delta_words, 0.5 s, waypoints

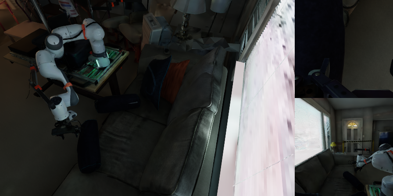R -560 1100 530, -2 97 -25, -97 -7 -21, 88. Camera 1449, 0 77 64, 100 0 0

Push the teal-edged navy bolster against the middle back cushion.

R left 5 down 13 away 4 tipaway 2 cw 31 tipright 6
